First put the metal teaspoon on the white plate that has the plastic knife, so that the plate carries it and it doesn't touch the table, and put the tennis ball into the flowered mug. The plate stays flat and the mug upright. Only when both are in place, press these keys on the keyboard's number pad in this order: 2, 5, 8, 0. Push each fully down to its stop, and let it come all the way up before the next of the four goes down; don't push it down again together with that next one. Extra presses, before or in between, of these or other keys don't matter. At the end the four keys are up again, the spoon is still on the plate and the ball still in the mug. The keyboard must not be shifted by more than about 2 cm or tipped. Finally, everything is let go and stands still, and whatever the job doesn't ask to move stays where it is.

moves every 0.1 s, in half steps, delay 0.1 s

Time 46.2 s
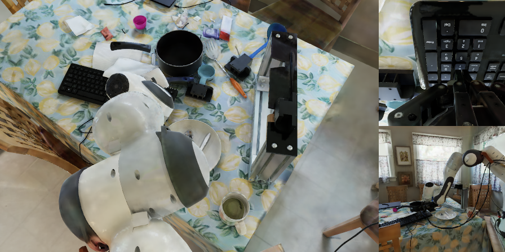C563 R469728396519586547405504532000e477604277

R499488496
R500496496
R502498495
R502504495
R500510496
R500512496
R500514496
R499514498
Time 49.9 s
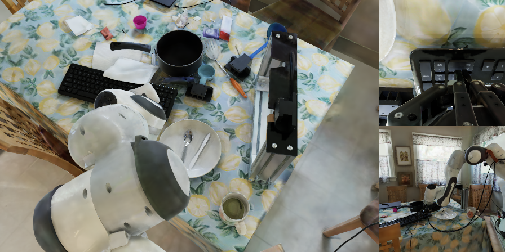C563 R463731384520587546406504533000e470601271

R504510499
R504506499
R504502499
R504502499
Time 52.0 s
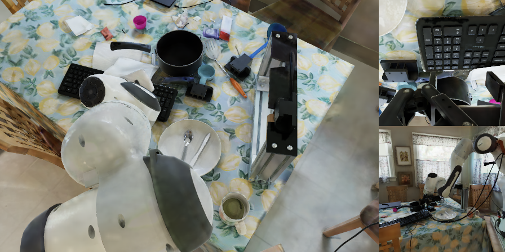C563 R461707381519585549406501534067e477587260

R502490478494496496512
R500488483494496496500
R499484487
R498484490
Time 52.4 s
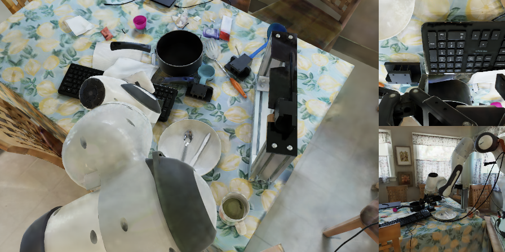C563 R462707378520586547406504533083e478586259

R500488494
R501496497
hold
R503506501
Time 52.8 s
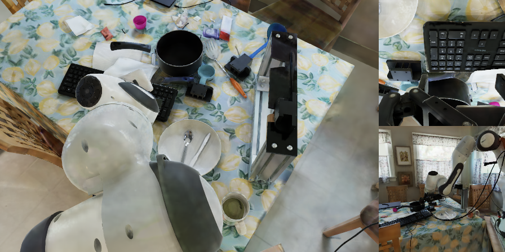C563 R461705377520586547405505532083e479584257

R501506502
R497504503
R497504503
R498502505
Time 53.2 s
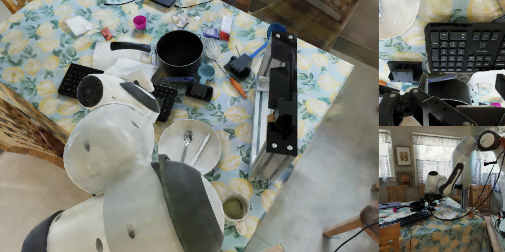C563 R462705377520587546405504532083e479584257

R498502505
R498502505
R498502505
R498502505
R498502505
R498502505
R498502505
R498502505
R498502505
R498502505
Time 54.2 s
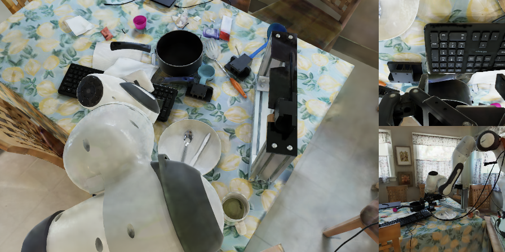C563 R462705377520587546405504532083e479584258

R500500504
hold
hold
hold
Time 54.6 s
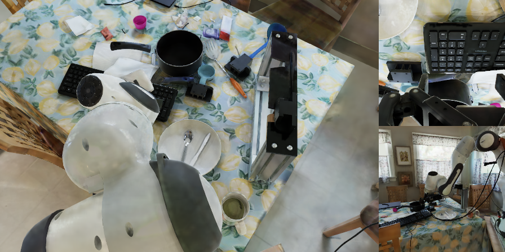C563 R461706377520587546405504532083e479585258

hold
hold
hold
hold
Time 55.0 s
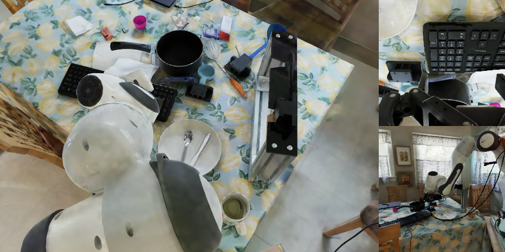C563 R461705378520586546405504532083e479585258

hold
hold
hold
hold
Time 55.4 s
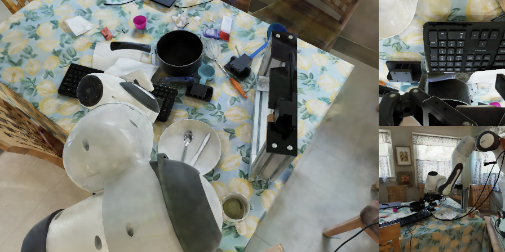C563 R461705378519586546405504532083e479585258

hold
hold
hold
hold
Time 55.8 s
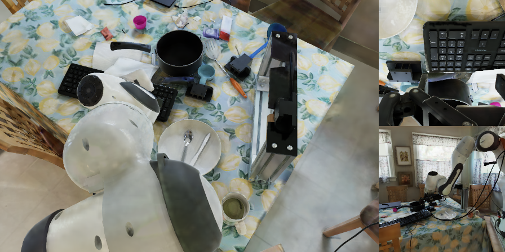C563 R461705378519586546405504532083e479585258

done
